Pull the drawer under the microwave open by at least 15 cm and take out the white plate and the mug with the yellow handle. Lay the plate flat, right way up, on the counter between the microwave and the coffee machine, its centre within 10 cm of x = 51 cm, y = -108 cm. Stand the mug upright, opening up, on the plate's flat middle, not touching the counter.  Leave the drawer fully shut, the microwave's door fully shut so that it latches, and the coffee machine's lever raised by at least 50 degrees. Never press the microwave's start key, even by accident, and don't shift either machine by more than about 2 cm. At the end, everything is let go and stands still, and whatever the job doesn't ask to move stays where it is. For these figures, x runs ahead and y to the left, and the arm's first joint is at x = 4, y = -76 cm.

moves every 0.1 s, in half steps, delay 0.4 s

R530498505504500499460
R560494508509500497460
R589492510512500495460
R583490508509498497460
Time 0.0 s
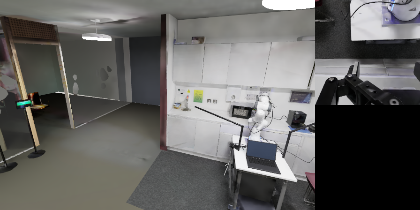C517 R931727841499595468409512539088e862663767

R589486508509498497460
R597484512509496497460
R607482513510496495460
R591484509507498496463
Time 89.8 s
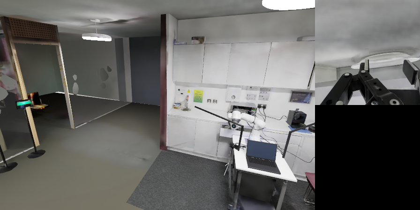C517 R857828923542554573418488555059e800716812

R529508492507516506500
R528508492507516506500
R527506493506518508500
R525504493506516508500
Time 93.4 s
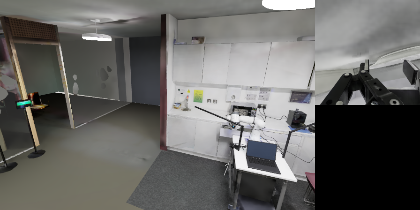C517 R868830925551551569430479568059e798728814

R500508500
R499508498
R499506498
R499506498497500503500
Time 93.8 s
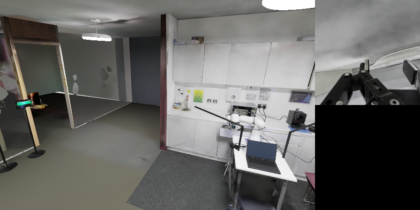C517 R868831926551550570429478567059e798728815

R499506498
R499508498
R497510497495498503500
R495510496
R495508496
R495508496
R495506494
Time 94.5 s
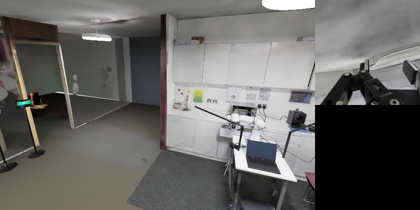C517 R869831927551551569430478568059e798727816

R495506494
R495506494
R495506494
R495506494
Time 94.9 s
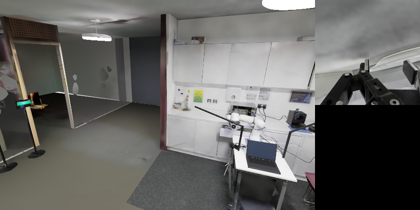C517 R869831927551551569430478568059e799725817

R495506490
R494506484493498502500
R495506482493498502500
R494506477491498502500
R492504471491500503500
R492504471491500503500
R493502467491500503500
R493502460489500503500
R494502463489500503500
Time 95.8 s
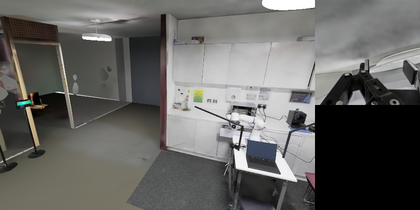C517 R868832927550552569429478567059e799724818

R496502459488498505500
R494502457486498504500
R496504459488498505500
R495502461488498505500
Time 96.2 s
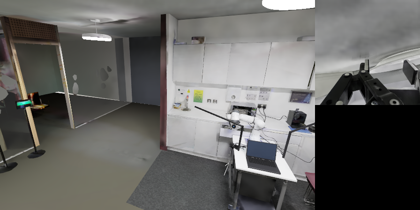C517 R868832925550553569429479567059e800722818

R497502460486496504500
R499502462489496503500
R497502460488494505500
R498500458486494504500
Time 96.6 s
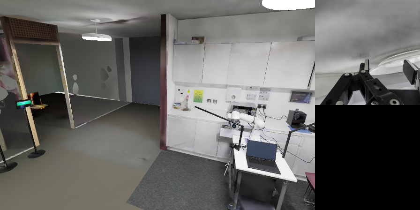C517 R867832923548555568428480567059e800719818

R499502460489494503500
R498500458487494502500
R500500458487492502500
R499502460489492503500
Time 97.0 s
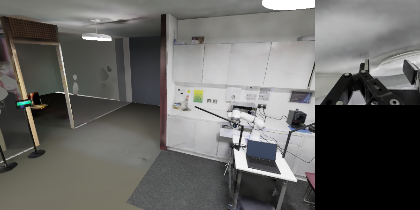C517 R867832921546558568426482565059e802714820

R500502458487492502500
R501502456486492504500
R502502459487494502500
R504500459486492504500
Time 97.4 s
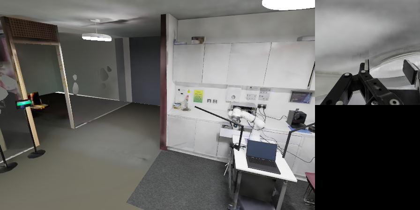C517 R866832919543560567424484563059e804709821

R506498460487492502500
R510492467489494503500
R510490474493496502500
R510488480
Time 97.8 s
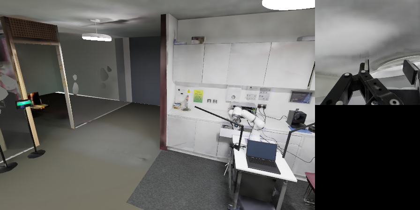C517 R865832916539564566421486560059e806704823

R510490480
R512492481
R512492481
R511494484
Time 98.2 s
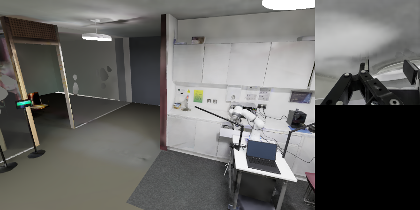C517 R865833914536566565419487558059e809701824

R507494492
R503494497
R502496501
R501496502
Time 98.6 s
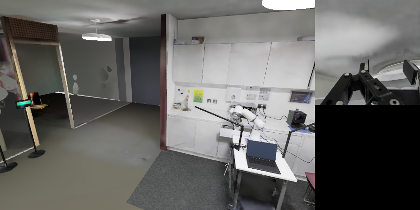C517 R865833912536567565419488558059e810699825

R501496502
R501498502
R501498502
hold
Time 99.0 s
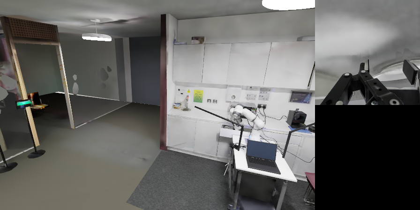C517 R866832911536568564419488558059e810698825

hold
hold
hold
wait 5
R493496508503504497460
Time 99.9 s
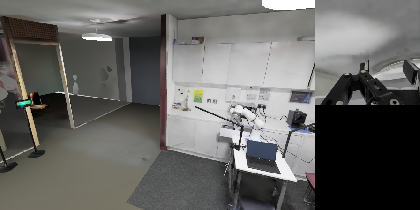C517 R866832912536568565419488557059e810698824

R485490516508506494460
R475486522509508490460
R467488526510506488460
R464488529510504486463
R467490532509504484473
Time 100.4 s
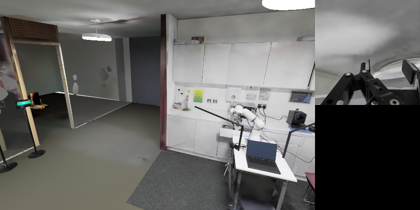C517 R866831912536567565420487558051e810699823

R481496534509506484482
R490500539509508484492
R503508540506508485500
R513514541506508487500
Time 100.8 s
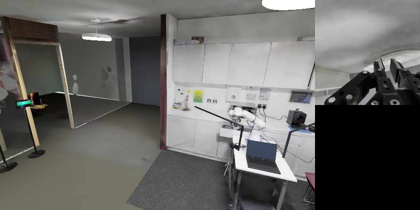C517 R861827915540561568422485560013e804706815

R515520540503508489500
R518524539501508490500e492648491
R514524536501506490500
R512524531500502492500e501600504
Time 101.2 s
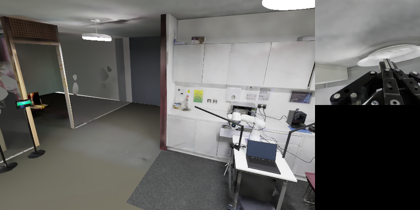C517 R859826919546555570424484563000e798721806

R507522525498500491500e504574507
R504522520
R503522518
R504522514
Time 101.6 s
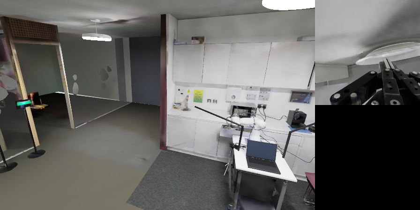C517 R861827924551551569426485566000e796736804

R508522509494502500500
R508522509493504502500
R508524507493504502500
R508526507493504502500
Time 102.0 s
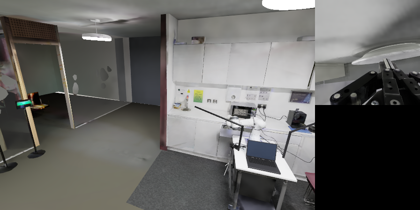C517 R862828927552548571425486564000e796743804

R508526507493502502500
R508526507493502502500e503490532
R508524507493502502500
R507522506493502502500
R505520506493502502500
R505518506493502502500
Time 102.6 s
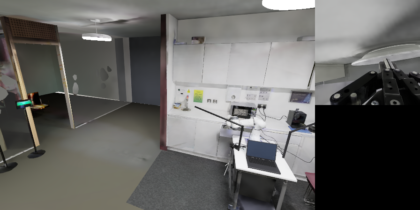C517 R862828927552549570425486565000e797744804

R503516505493502502500
R501512502
R500510500
R500508500
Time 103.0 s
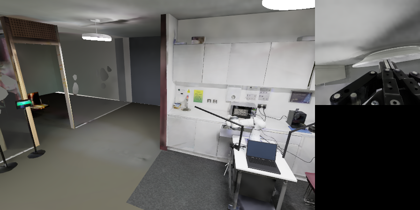C517 R862829927552549570425486565000e797744806

R500506500
R500506500
R500506500
R500504492
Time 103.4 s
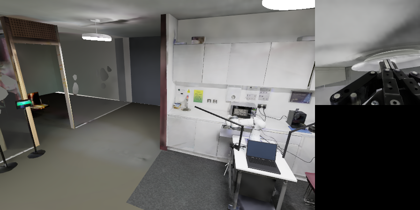C517 R862830928552550569426487566000e797743808

R500504485495500503500
R499504477493500504500e498442512
R498504470490500505500
R499504462488496507500
R499502456486492506500
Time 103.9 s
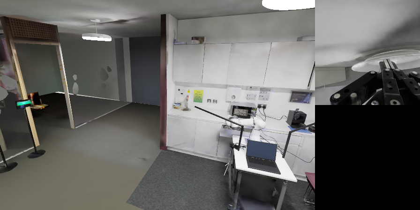C517 R862830928552551569426487566000e797742808

R496502449484488506500e519362535
R496502443481488507500e524368532
R496502443481488507500
R496502443484488506500
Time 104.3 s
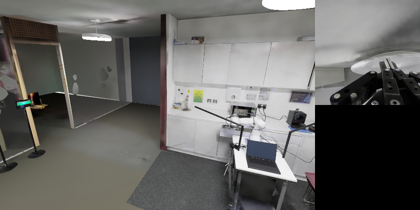C517 R862831927550552569424488564000e797736810

R496510449488492507500
R496510451488492505500
R496512449489490503500
R498512451489490501500
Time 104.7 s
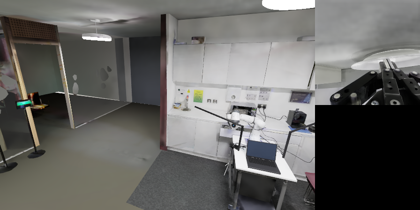C517 R862830924545557569419493558000e799720815

R498512449489490501500
R499512448489490501500
R501512448489490501500
R502512451491494502500
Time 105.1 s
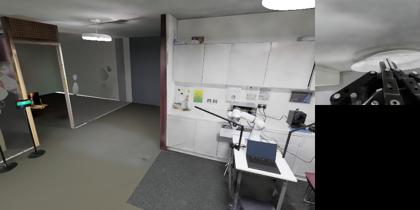C517 R861829922540561568416494554000e802711819

R505512456493498502500
R506514460494500500500
R506514464
R506514466
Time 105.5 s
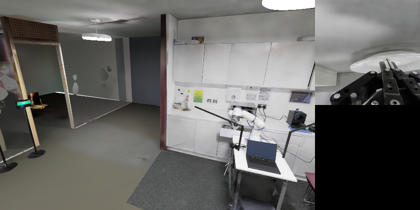C517 R860829919536563569413496550000e805706820

R506514466
R506514466
R506510473
R503506482
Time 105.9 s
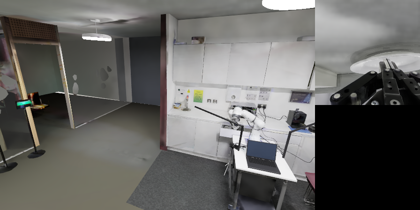C517 R860829918535564568413495549000e806704820

R501500490
R499498496
hold
hold
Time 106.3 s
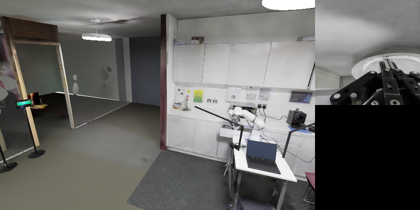C517 R861831915535566567413496549000e806704820

hold
R501498504
R501498504
R501492504
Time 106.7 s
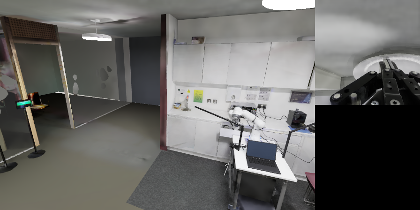C517 R861831914535566567413497549000e806704819

R500486506502502499500
R500480508507502498500
R501476511509502497500
R504482516511504493500
R506490521511504491500
R512500529511506491500
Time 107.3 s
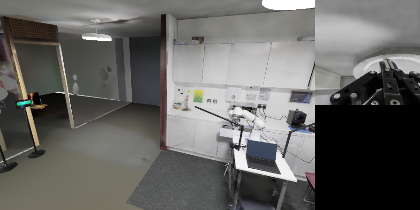C517 R861831914535565567413497549000e805704818

R518502539512506489500
R518506545509508490500
R517508547509508490500
R515510542507506492500
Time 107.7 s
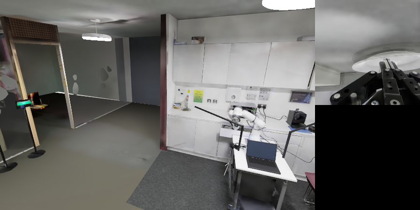C517 R860829915537562569414495550000e804705816

R512512535504504493500
R510510524499502496500
R507508511
R507508498494500500500
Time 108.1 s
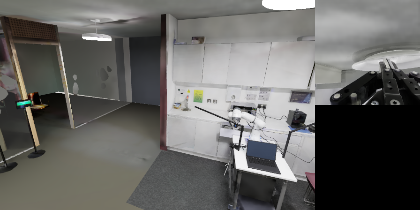C517 R862830918540558571415495553000e801712814

R507508490489496503500
R506508479486494504500
R506508473486494506500
R504508466485492508500
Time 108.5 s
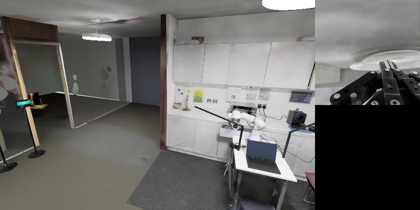C517 R862831920541556572415495552000e800715815

R501508463484490510500
R497510461484490510500
R494510465484490512500
R493510469486492511500
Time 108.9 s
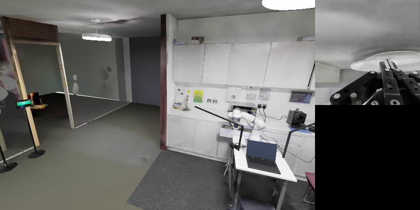C517 R863831918539559570413500549000e802711816

R492510471486492512500
R490512472484492512500e557430548
R490512472482492511500e566426553
R490510476484494510500
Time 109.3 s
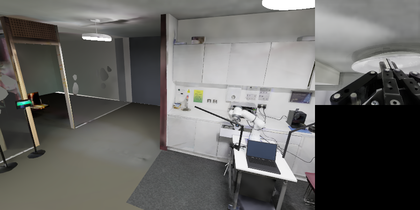C517 R864830914535565568410502544000e806703819

R491508481487496509500
R492508485492496506500e538464528
R493510488494496505500
R495512488
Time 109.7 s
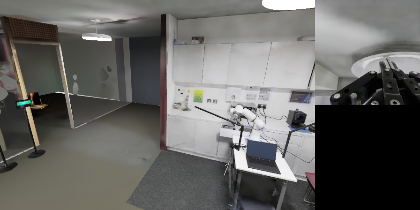C517 R863831911530570565409502540000e811696823

R497512491
R498512493
R500510494
R499508496
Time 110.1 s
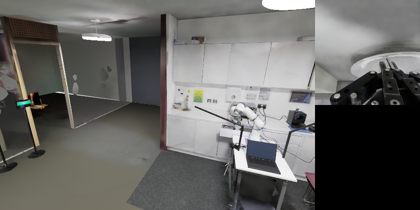C517 R862830910528573563408501540000e816691826

R499508496
R501508496
R502510494
R502510494
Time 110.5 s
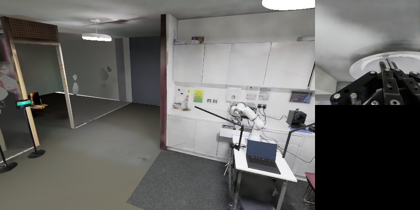C517 R862831909527573563408500539000e817690827

R502510494
R502500501
R501492504499500498500
R500494513508502494500
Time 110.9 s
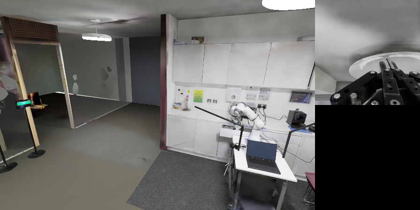C517 R862831909527573563408500539000e817690827

R502494521517504491500e470530476
R502498530520506489500e457544475
R506502535518506489500
R511504533514504489500
R514508531509502490500
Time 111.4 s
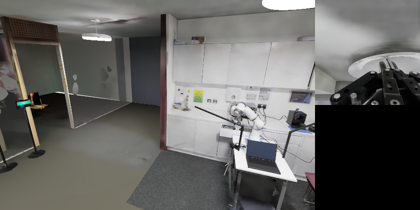C517 R861831909527572564408500539000e816690826

R512508522504500493500
R509506511501498496500
R504506499494498500500
R501506490489496503500e516486517
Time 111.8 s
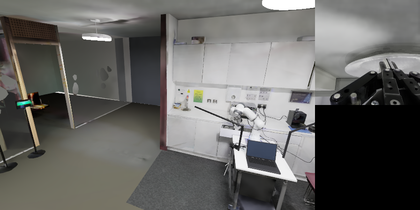C517 R860831911530568567409499541000e813693824

R497506480479498508500
R496506472473500513500
R492506464464504516500
R489508459459506519500
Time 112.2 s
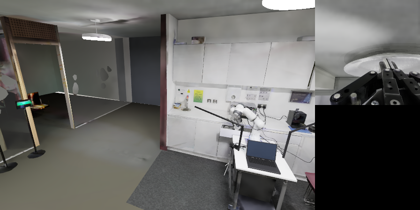C517 R860831912530567568408501540000e813694825

R485508458458508521500e603440575
R500500500500500500500
R500500500
R507500511
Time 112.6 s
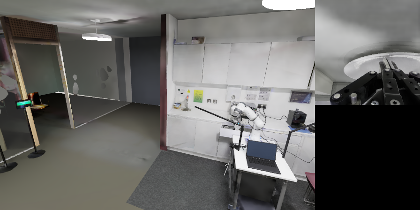C517 R860831910526574562407502537000e817690828

R507500511
R507500511
R505502506490504505500
R504504501481508509500
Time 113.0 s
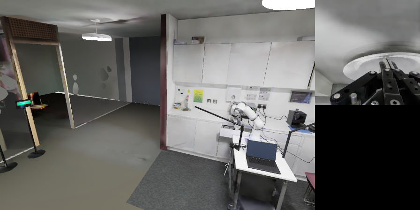C517 R859831909525575561407501537000e819688828

R503504497476510512500
R500504492476510512500e565470555
R498504487478508512500e562470550
R497504482478506510500
R496504480479504508500
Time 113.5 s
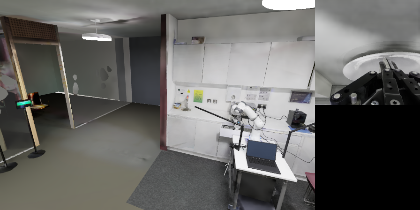C517 R859831909524577559407502536000e821687830

R494504479479502506500
R493504481479502506500
R495506482480502504500e535492529
R497506482480502504500
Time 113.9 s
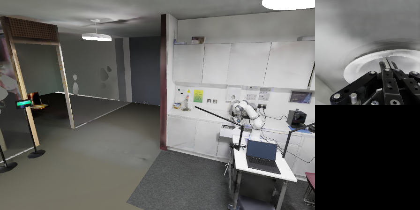C517 R859831908522583551408499540000e829683836

R500506479480502504500
R499506477479504506500
R497506476479504506500
R497508474479504506500
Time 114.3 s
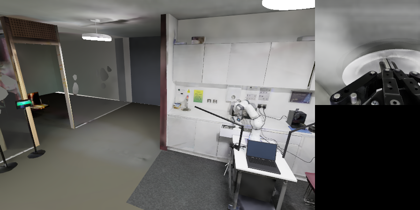C517 R857831906519587545408499540000e834681839

R498508472480504504500
R498508470480502504500
R497508470480502504500
R497510468478502504500
